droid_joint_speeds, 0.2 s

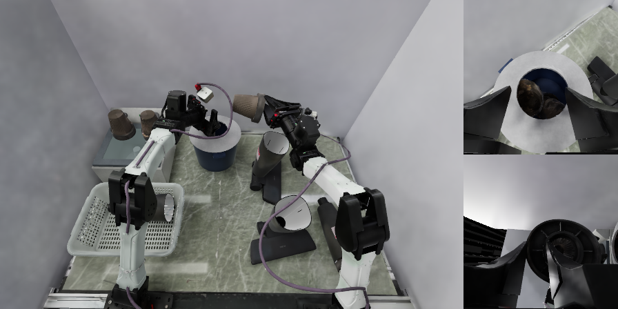R joints 17 119 94 37 -8 101, 580 -63 374, 88 42 22, 12 24 -96, 31. L joints -8 128 122 -17 28 12, 612 143 244, 73 -59 -35, -63 -78 0, 87. Camera -60 33 867, 63 2 -78, 6 -100 2

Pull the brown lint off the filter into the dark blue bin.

[0.00, 0.00, 0.00, 0.00, 0.00, 0.00, 1.00, 0.00, 0.03, 0.05, -0.03, 0.01, 0.00, 0.00]
